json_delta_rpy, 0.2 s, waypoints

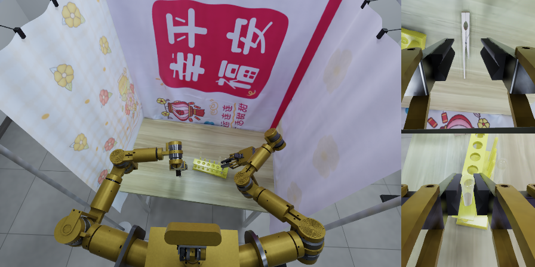R 470 -161 153, 4 67 -74, 100 -6 -1, 14. L 452 116 104, 33 5 -94, -14 99 0, 33. Camera -109 -7 1358, 55 0 -83, 3 -100 2

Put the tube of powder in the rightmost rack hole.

{"right": {"position": {"x": 0.0, "y": 0.0, "z": -4.9}, "rotation": {"roll": 0.1, "pitch": -0.3, "yaw": -0.2}, "grip": 0.00}, "left": {"position": {"x": 0.1, "y": 0.1, "z": -0.2}, "grip": 0.39}}
